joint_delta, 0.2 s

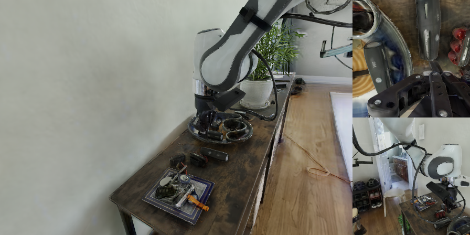R joints -12 33 4 -111 -5 148 2, 630 -91 84, 6 -2 -100, 13 99 -1, 0. Camera 371 422 437, 54 -73 -43, -82 -56 -8

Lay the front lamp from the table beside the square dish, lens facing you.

R496466505459508476500500
